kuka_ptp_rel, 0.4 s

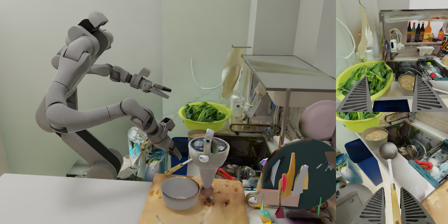R joints -68 -49 1 -129 14 -53 43, 423 -174 91, 38 50 -78, 80 -60 0, 42. L joints 127 -2 -8 -163 -5 16 -6, 345 258 276, 94 -1 -35, -2 -100 -2, 119. Camera 519 -1485 796, -10 93 -34, 99 10 0

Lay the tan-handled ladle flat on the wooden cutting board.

R: PTP_REL {A1 5.87, A2 -2.34, A3 -5.74, A4 3.61, A5 -0.78, A6 0.61, A7 2.78}
R: GRIP(35.1)
L: GRIP(119.5)
